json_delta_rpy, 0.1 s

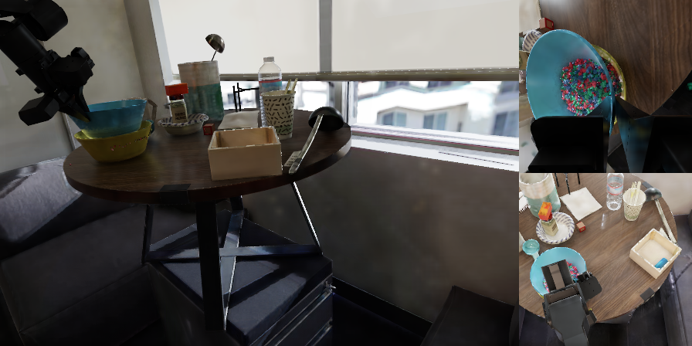R 380 79 118, 49 3 -87, -79 -40 -46, 3. Camera 62 -620 226, 73 57 -37, 59 -81 -8

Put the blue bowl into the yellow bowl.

{"arm": {"position": {"x": -0.1, "y": 0.1, "z": -6.0}, "grip": 0.00}}
